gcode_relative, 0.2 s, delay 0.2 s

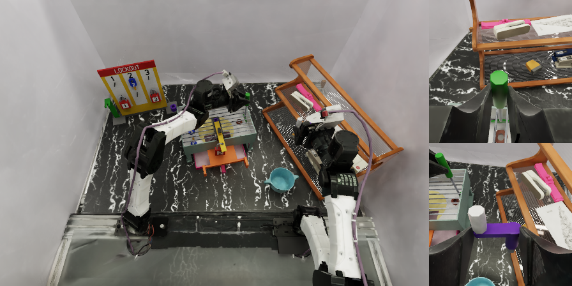R 269 -286 303, 97 18 -16, 18 -98 -1, 57. L 447 -107 241, 32 -95 -1, -95 -32 -2, 18. Camera -192 2 962, 51 2 -86, 1 -100 -2

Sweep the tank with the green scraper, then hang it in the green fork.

T1 G91 G1 X0.0 Y0.0 Z0.0 A0.0 B0.0 C0.0 S16.1
T2 G91 G1 X-0.3 Y0.0 Z-1.6 A0.2 B0.1 C0.0 S0.0
